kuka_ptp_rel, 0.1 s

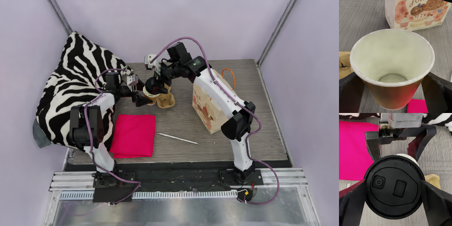R joints 39 119 131 -51 -35 -37, 364 93 294, 12 85 -52, 98 -4 17, 72. L joints -2 104 65 3 79 34, 393 130 170, 12 -99 -11, -99 -13 4, 76. Camera -170 9 952, 50 2 -87, -1 -100 -3

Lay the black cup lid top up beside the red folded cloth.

R: GRIP(66.1)
L: PTP_REL {A1 -0.44, A2 1.98, A3 1.43, A4 2.71, A5 -1.75, A6 -2.04}
L: GRIP(73.5)
